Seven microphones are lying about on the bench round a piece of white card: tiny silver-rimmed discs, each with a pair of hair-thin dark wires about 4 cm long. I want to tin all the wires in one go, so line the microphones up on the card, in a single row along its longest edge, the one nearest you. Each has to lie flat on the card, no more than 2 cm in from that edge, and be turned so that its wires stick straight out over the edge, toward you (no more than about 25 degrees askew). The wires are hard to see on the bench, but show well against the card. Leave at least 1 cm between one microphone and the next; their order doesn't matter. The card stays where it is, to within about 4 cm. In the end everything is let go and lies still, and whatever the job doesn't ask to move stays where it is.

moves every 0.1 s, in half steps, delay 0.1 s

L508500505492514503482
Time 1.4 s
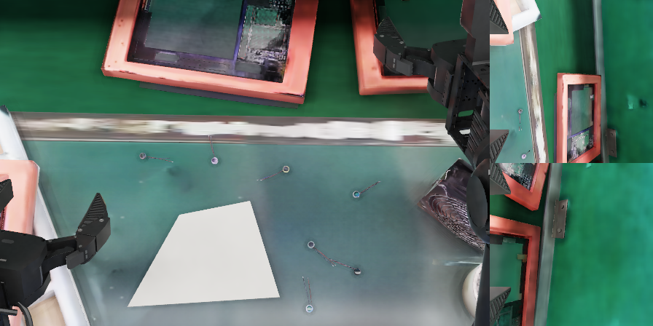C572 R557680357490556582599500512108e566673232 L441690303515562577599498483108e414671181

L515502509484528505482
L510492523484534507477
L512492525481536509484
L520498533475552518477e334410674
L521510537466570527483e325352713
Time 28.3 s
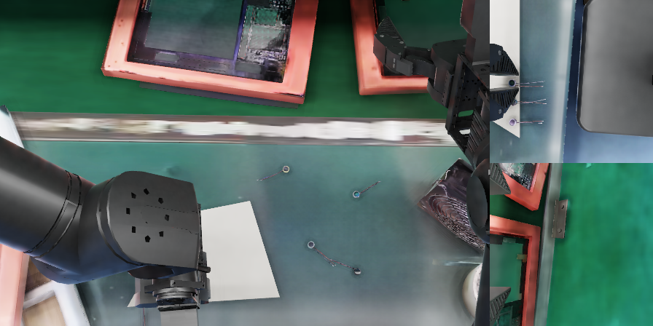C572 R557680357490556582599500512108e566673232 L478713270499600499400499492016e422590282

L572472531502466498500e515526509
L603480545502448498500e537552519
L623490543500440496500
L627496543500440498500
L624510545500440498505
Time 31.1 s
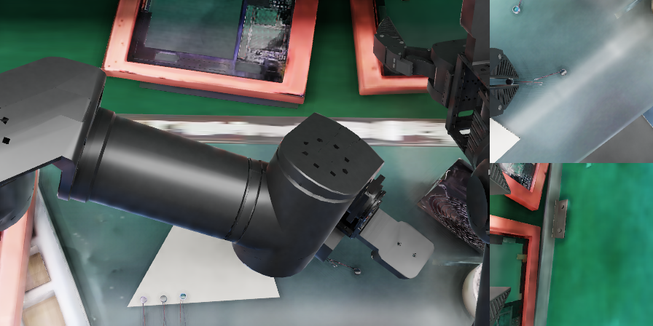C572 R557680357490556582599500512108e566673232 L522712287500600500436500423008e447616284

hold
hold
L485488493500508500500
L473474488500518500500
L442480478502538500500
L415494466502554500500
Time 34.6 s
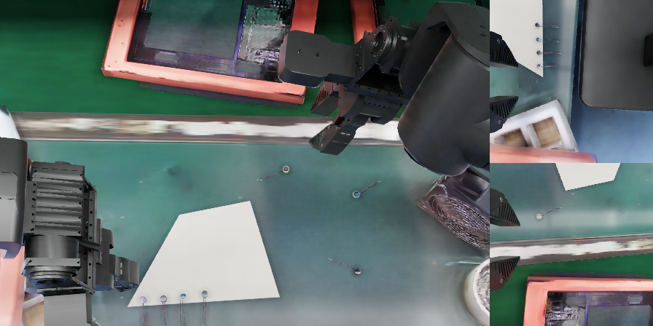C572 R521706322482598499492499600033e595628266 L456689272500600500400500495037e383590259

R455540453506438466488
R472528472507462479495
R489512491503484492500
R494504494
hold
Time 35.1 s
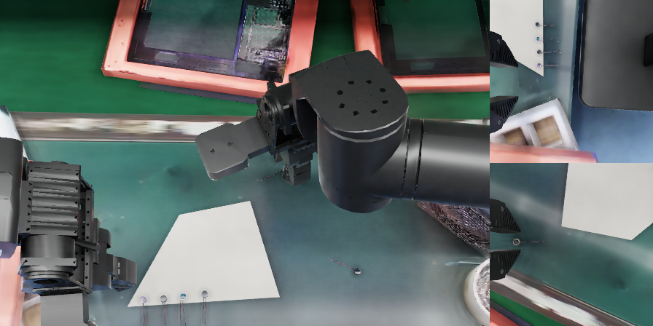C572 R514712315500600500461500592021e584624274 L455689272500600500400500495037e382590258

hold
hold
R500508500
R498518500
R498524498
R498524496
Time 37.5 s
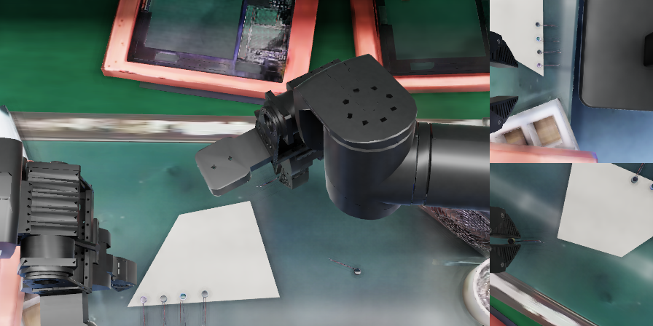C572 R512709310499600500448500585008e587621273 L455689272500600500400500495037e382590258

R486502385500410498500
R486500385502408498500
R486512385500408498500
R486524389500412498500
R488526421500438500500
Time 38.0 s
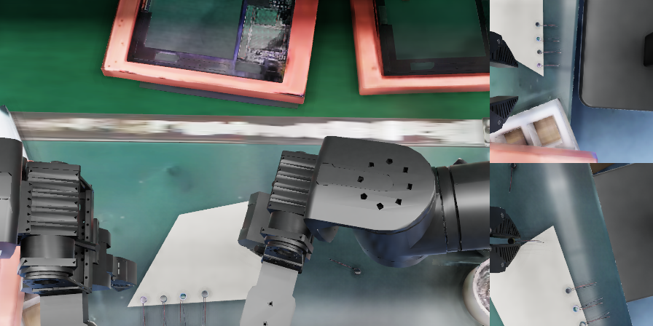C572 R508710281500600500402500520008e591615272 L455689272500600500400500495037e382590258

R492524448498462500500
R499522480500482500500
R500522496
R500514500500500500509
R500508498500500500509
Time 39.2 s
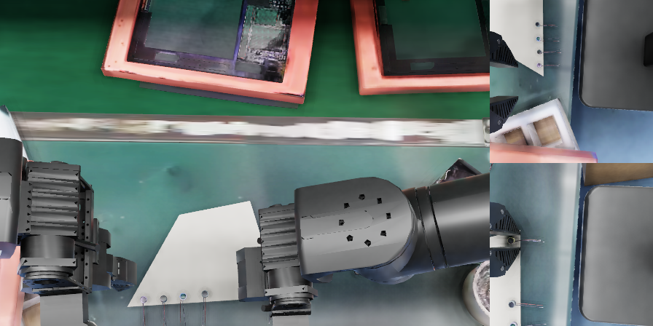C572 R506716272500600500400500495016e589616273 L455689272500600500400500495037e382590258

R511470513500510500500
R522464526500522500500
R552468558502548500500
R574474579502570500500
R589486590502582500500
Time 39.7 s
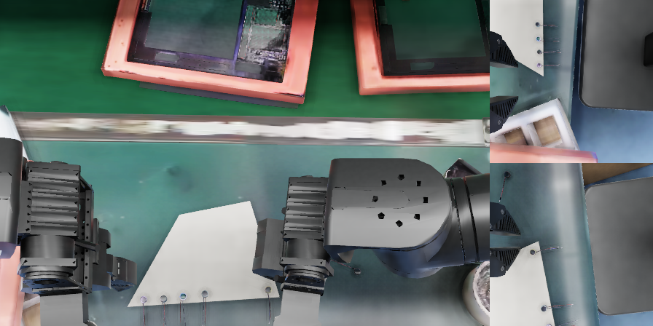C572 R516709282500600500404500528016e597614269 L455689272500600500400500495037e382590258

R589494590500582500500
R588512586500580500505
R585524590502580500505
R562528560500556500500
R539524537500534500500
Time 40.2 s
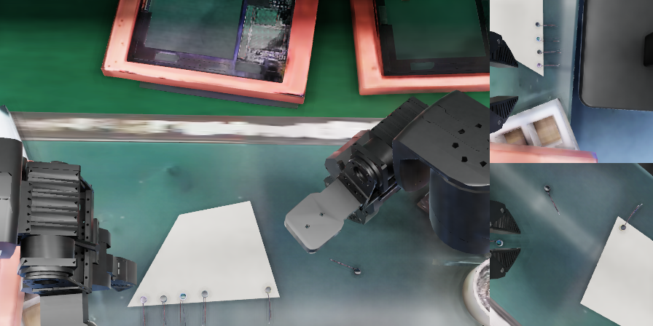C572 R536712303500600500443499582020e606616261 L455689272500600500400500495037e382590258

R517514515498516500500
R506504506
hold
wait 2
R500510500
R500520500
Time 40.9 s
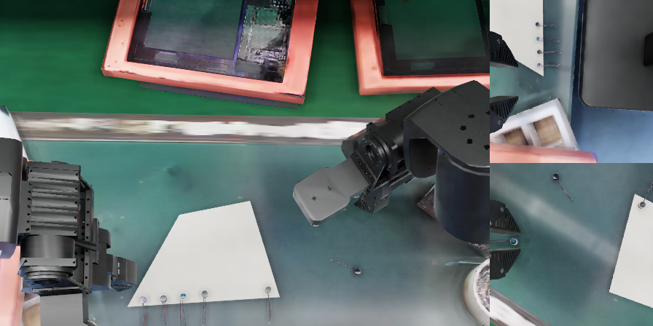C572 R539715305500600500449500586020e606618260 L455689272500600500400500495037e382590258

R500516500500500500495
R502510500500500500495
R500504502502500500487
R502502500502500500489
R500500498500500500494
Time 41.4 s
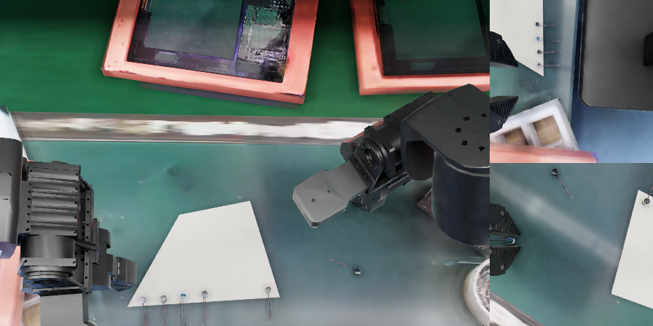C572 R539717305500600500449500586010e606619260 L455689272500600500400500495037e382590258

hold
hold
hold
R502480500
R502460500
R498468506
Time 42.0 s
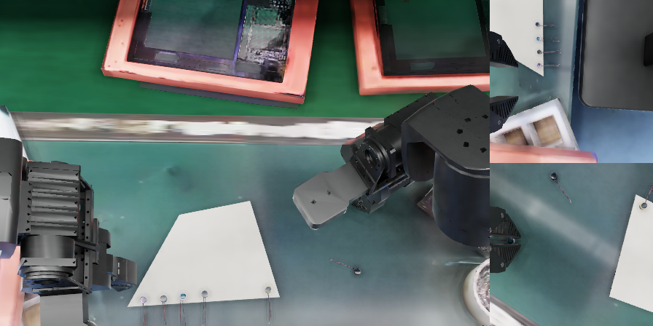C572 R539714304500600499449501586008e607618260 L455689272500600500400500495037e382590258

R498486506
hold
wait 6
R489486493499514510500
R479472483499528520500
R458480467493558539500
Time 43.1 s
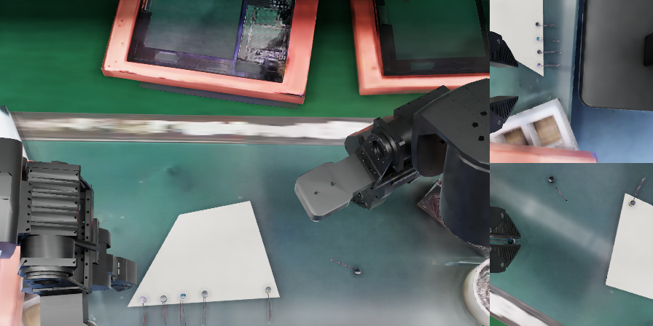C572 R537709304493600500458497591008e609619257 L455689272500600500400500495037e382590258

R438496448486582555500
R442502444481582537500
R448504444473576516500
R443496458478558508500
R451498465482548503500
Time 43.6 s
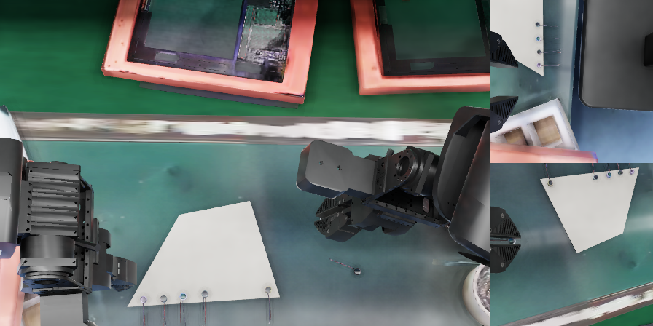C572 R524708292467595501523506597008e610631251 L455689272500600500400500495037e382590258

R464500477488538501500
R466500478488528503500
R477502486488530497500
R475504484486534497500
R464506471483550491500e498474524
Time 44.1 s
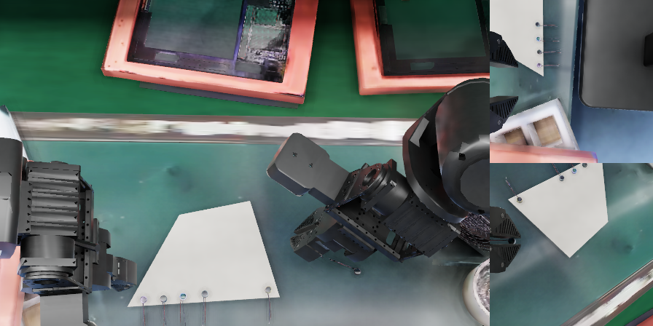C572 R516708286468595502552516584008e598645252 L455689272500600500400500495037e382590258

R463508463483562481500e494480525
R467514454482566473500
R450514447484568475500
R446518444486564479500
R450520443487558481500e448502534
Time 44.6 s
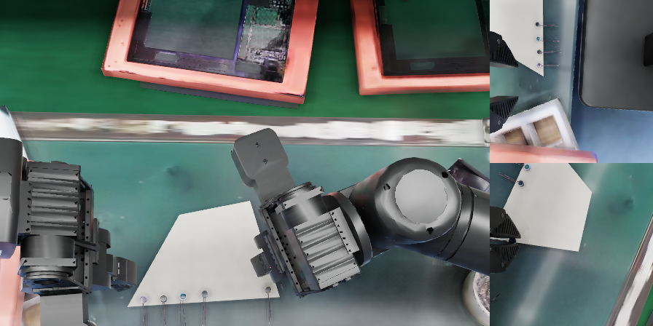C572 R505710277490599503595509530008e591646257 L455689272500600500400500495037e382590258

R463524457491544485500e458468553
R476522478499532482500
R489522489501514490500
R496520496
R502514502500502498509e498470522
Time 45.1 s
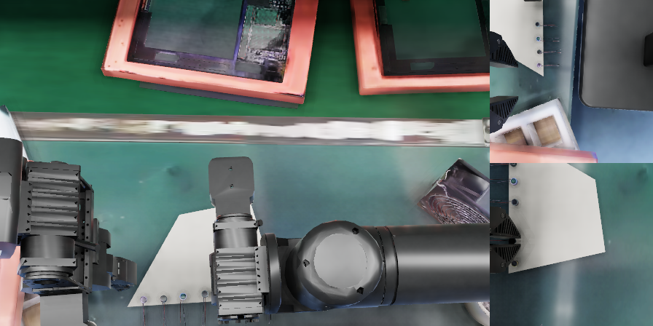C572 R499715271499600500600501506008e583644264 L455689272500600500400500495037e382590258

R502508500500502498509e496460528
R505500508502498498507
hold
hold
hold
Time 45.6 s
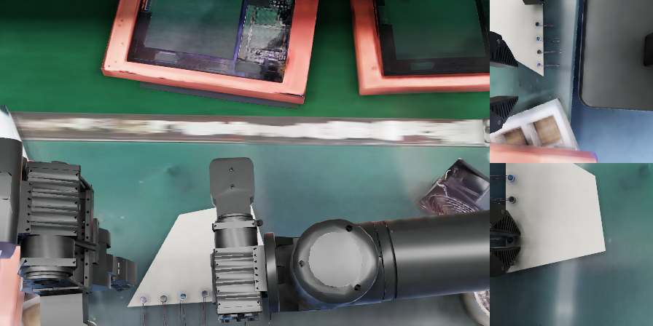C572 R499716271500600500600500506015e582640267 L455689272500600500400500495037e382590258

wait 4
R500492498
R500482500
R512470503502490502500
R525464508502478502500e526432524
R561470516500450502500e550404520
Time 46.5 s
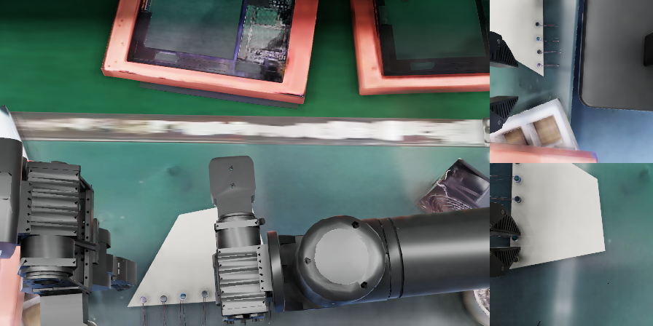C572 R501712270499600498599501513016e586634267 L455689272500600500400500495037e382590258

R594474527504426500500
R613486532504422500500
R611494532504420500500
R610510530504420498505
R604520527504422496505
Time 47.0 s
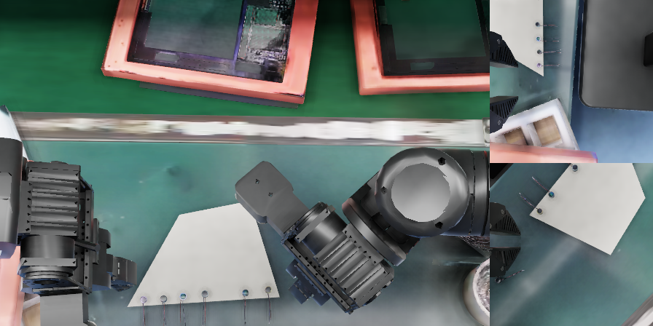C572 R523710274498600499568502573016e598618267 L455689272500600500400500495037e382590258

R576522519502446496500
R545520511500470498500
R518512499500486500500
R504502496
hold
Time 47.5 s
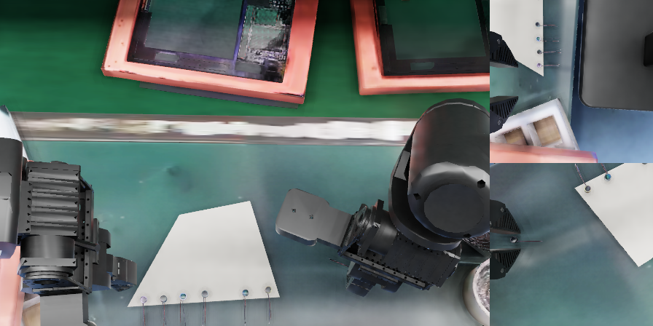C572 R538714278500600500538500592020e603618264 L455689272500600500400500495037e382590258

hold
hold
R500510498
R500518498
R500516496498500500496
R500508498
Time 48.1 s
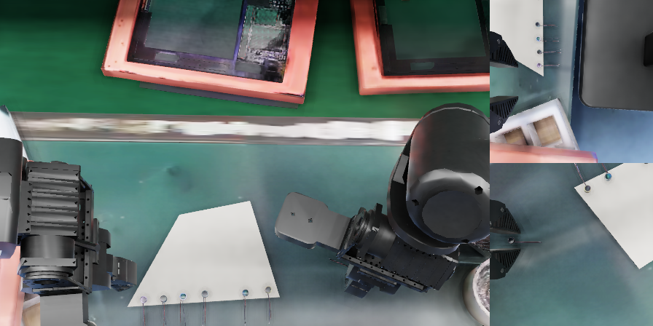C572 R537716278500600501538500593020e603619264 L455689272500600500400500495037e382590258

R500504500500500500487e498486506
R500502500500500500489e498486506
R502498502500498498493
hold
hold
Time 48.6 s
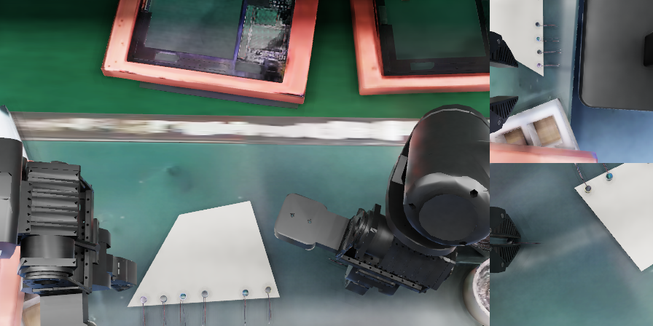C572 R537717277500600500538500593008e602617264 L455689272500600500400500495037e382590258

hold
R500480502
R500460502
R500470506
R502490504
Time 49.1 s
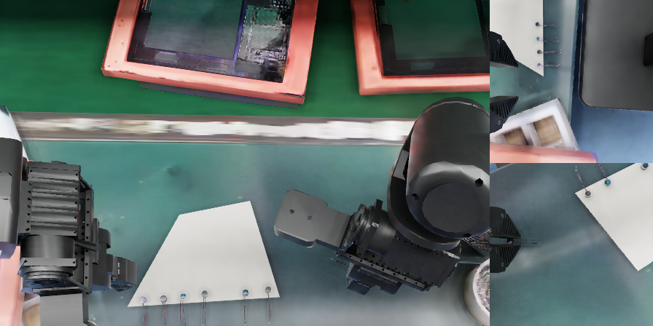C572 R537713277500600499538501593008e602615264 L455689272500600500400500495037e382590258

hold
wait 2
R490486499503488510500
R478472498503474520500
R468478494506464526500
R463492493510458525500
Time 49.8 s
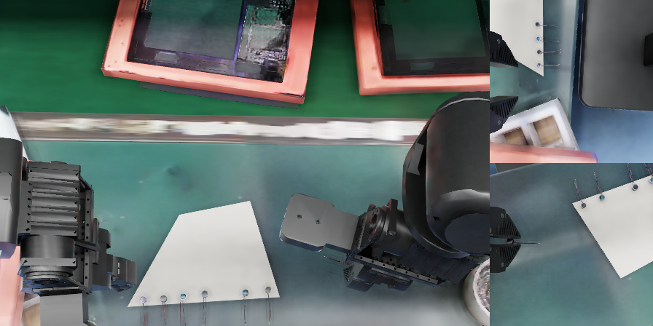C572 R533709279488599502521501598008e608614260 L455689272500600500400500495037e382590258

R461500483508454527500e545486453
R463502481506454528500e545482451
R455502481513436517500
R440502480523420510500
R426502475526408500500
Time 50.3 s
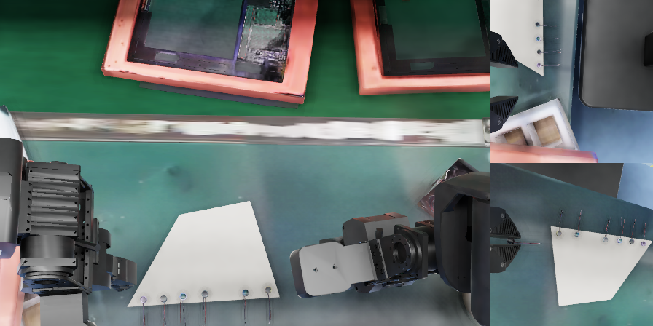C572 R522708277468595502475490596008e613611254 L455689272500600500400500495037e382590258

R428506477527406488500
R425504483524404478500
R427502489522404472500e375466597
R425512495518404469500e354472587
R425524493514406467500
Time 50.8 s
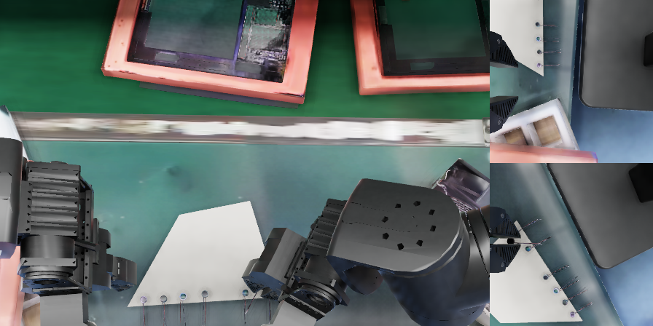C572 R501710271487599498405488530008e590604273 L455689272500600500400500495037e382590258

R442526500508432475500
R464526503505460484500
R486524505501482492500
R496522500e494528500
R502516500500500498509e508530497
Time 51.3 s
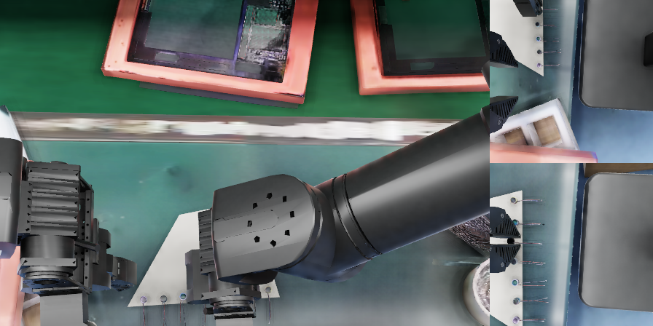C572 R492715272500600501400500494008e567603282 L455689272500600500400500495037e382590258

R500508494498502500509
R498502498500502500507
hold
hold
hold
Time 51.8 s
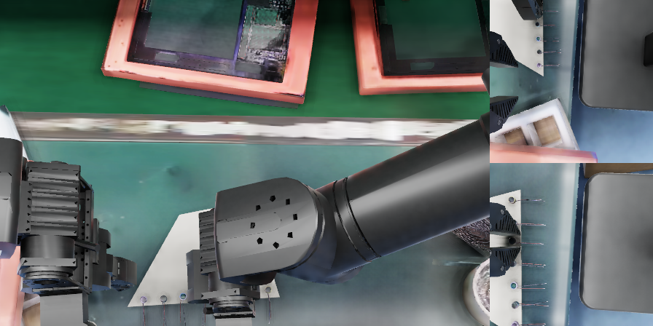C572 R493716271500600500400500495015e568606281 L455689272500600500400500495037e382590258

hold
R500492498
R500482500
R513454509500500502513
R527430516500500502513
R561420534502500500522
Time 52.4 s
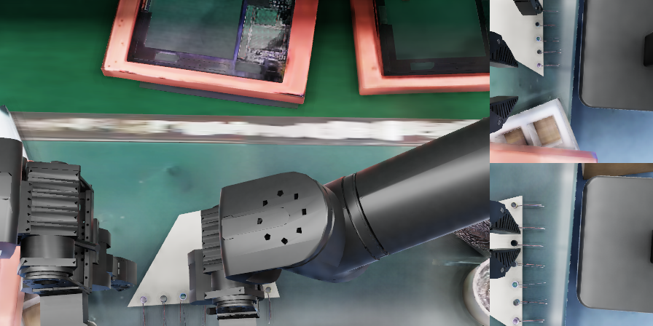C572 R494710271500600499400500494022e572603280 L455689272500600500400500495037e382590258

R588418546502500500516e605452460
R604418555502504500526e616458445
R604420555502504502519
R602446553502502502526
R600476551502504502518
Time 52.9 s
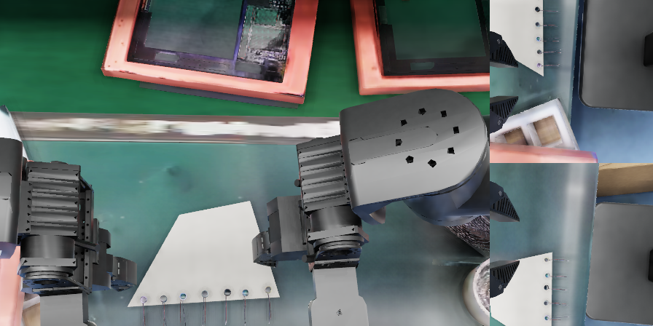C572 R520690282500600499400500493058e596592269 L455689272500600500400500495037e382590258

R575494539502504500512
R548498527
R521498513
R509498507
R502498504
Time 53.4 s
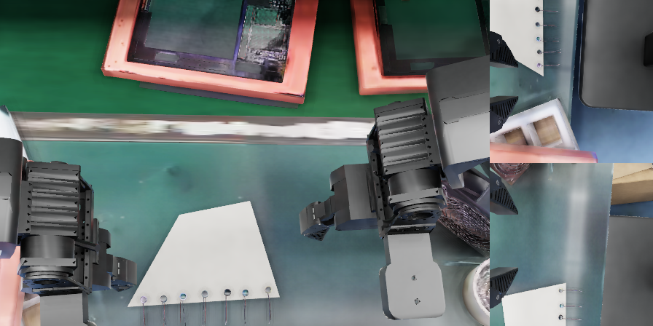C572 R531689287500600500400500494069e605591262 L455689272500600500400500495037e382590258

R502498504
hold
hold
hold
hold
hold
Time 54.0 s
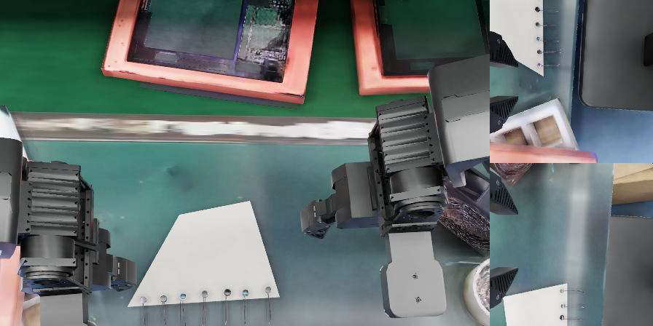C572 R531689288500600500400500494069e605591262 L455689272500600500400500495037e382590258

hold
hold
hold
hold
hold
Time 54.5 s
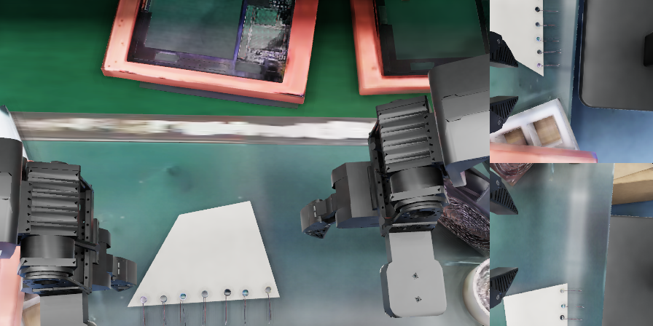C572 R531689288500600500400500494069e605591262 L455689272500600500400500495037e382590258

hold
hold
hold
hold
hold
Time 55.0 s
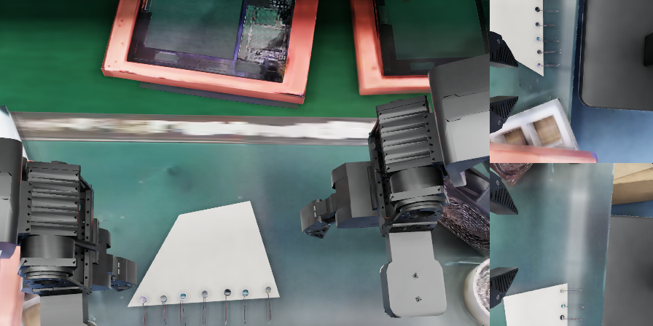C572 R531689288500600500400500494069e605591262 L455689272500600500400500495037e382590258

done
